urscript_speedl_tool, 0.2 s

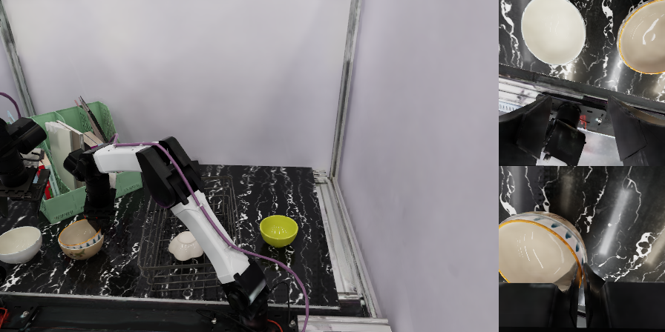R -418 653 816, -20 93 30, 97 15 19, 6. L -569 538 741, -18 92 34, 98 14 14, 69. Camera 732, 0 48 88, 100 0 0

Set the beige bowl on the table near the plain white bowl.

speedl(in_tool([0.001, 0.001, 0.000, 0.00, 0.00, 0.00]), a=5) # right
rq_move(197) # right
speedl(in_tool([0.000, 0.000, 0.000, 0.00, 0.00, 0.00]), a=5) # left
rq_move(64) # left
